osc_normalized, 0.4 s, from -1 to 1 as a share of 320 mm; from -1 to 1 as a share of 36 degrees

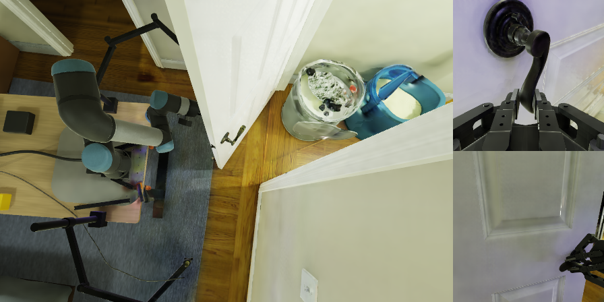R 494 238 151, 82 0 -58, -55 33 -77, 17. Camera 564 -143 1323, -1 18 -98, 100 5 0

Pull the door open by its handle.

[-0.049, 0.035, -0.001, -0.001, 0.000, -0.044, 1.00]
